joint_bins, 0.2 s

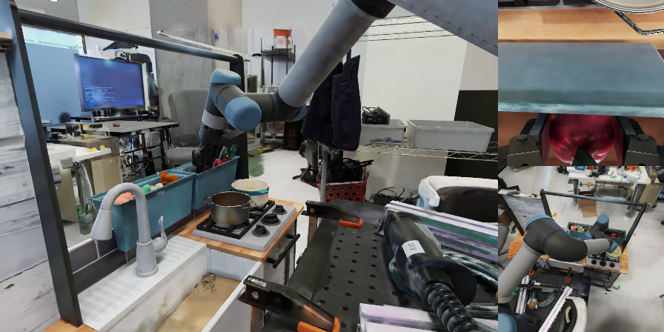R joints -214 -32 70 -150 -83 -213, 796 -343 272, 37 -11 -92, 1 99 -11, 38. Camera 274 355 502, 45 -86 -25, -89 -46 0

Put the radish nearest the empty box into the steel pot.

128 128 128 129 128 128 1
